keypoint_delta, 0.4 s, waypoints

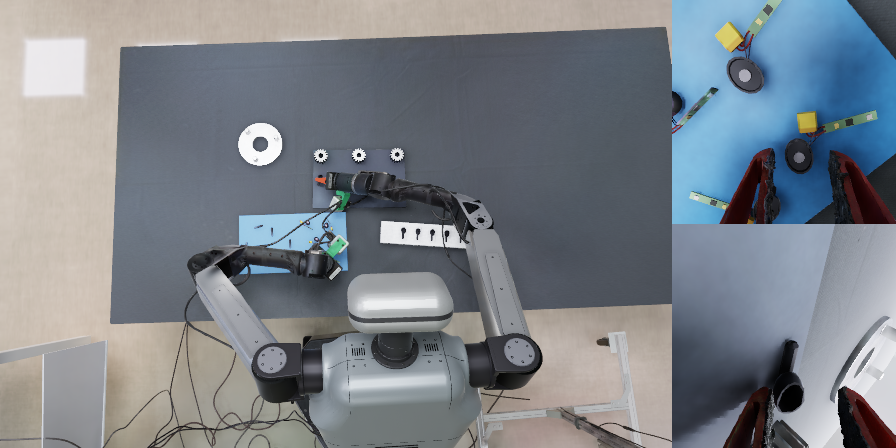R -39 1449 335, -74 64 22, -67 -73 -13, 27. L -27 1458 85, 12 99 12, 73 0 -68, 24. Camera 1482, 0 99 13, 100 0 0

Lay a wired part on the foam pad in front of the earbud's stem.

R527483492505505501498499499 L499507502502501496496501503
